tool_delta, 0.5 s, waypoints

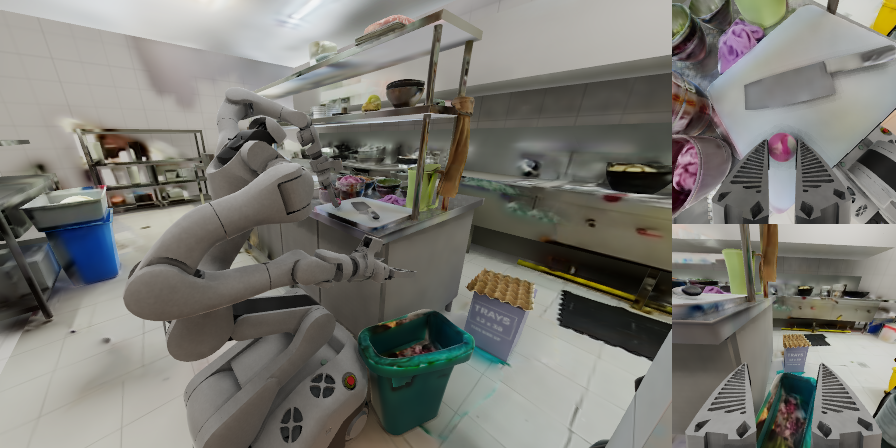R 211 426 730, 73 35 59, 64 -3 -77, 119. L -1 301 1154, 35 92 18, -1 20 -98, 50. Camera 352, 0 34 94, 100 1 0

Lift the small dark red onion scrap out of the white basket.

L500500501500500500514
